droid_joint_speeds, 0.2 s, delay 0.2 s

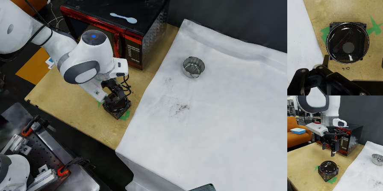R joints 10 21 -14 -137 12 157 -17, 494 -48 185, -1 -1 -100, -2 100 -1, 88. Camera 286 -415 943, 34 29 -89, 65 -76 0

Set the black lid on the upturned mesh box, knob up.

done
